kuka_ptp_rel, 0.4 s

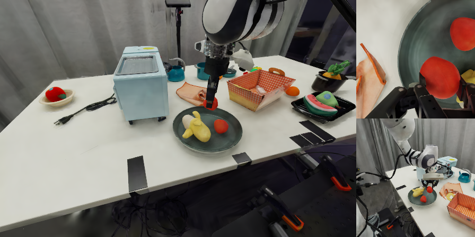R joints 2 12 9 -132 2 145 -42, 515 100 95, 0 5 -100, -76 65 3, 42. Camera 133 389 387, 73 -30 -62, -40 -92 -3

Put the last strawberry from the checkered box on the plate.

PTP_REL {A1 0.89, A2 -0.16, A3 -0.87, A4 -0.44, A5 0.46, A6 0.66, A7 -0.53}
GRIP(1.2)
